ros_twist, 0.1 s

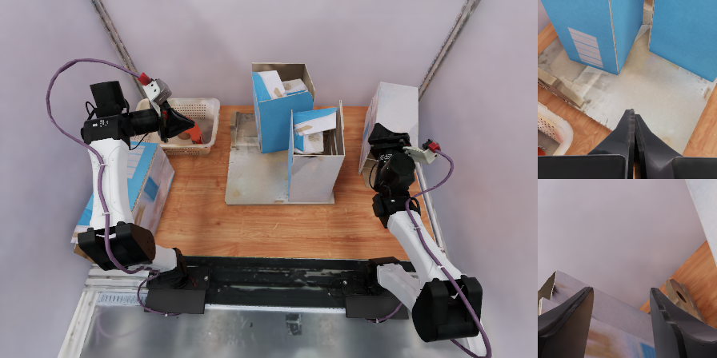R 367 -300 317, 96 -28 9, -9 -59 -80, 39. L 339 241 372, 52 -81 -26, -84 -54 -1, 0. Camera -175 -3 952, 51 3 -86, 3 -100 -2

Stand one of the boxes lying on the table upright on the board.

right_twist: {linear: {x: -0.011, y: -0.088, z: -0.116}, angular: {x: 0.58, y: -0.30, z: -0.77}}
right_gripper: {position: 0.040}
left_twist: {linear: {x: 0.000, y: 0.000, z: 0.000}, angular: {x: 0.00, y: 0.00, z: 0.00}}
left_gripper: {position: 0.000}
